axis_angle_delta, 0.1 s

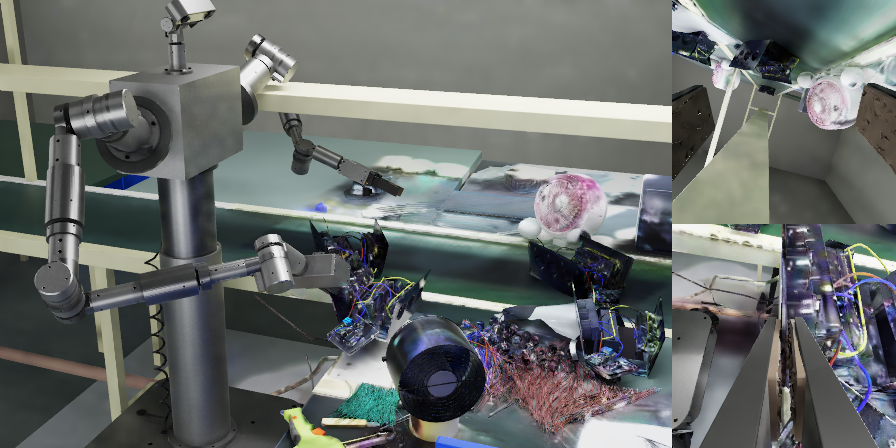R 402 -171 148, 13 78 -61, 98 0 20, 3. L 372 439 182, 94 0 -35, -11 95 -30, 78. Camera 934 -1616 857, -32 88 -34, 94 34 0

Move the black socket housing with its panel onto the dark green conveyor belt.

right position: 0.2 0.5 0.1; rotation: 0.47 -0.80 0.37 1.0; gripper: 0.0
left position: 0.0 0.0 0.0
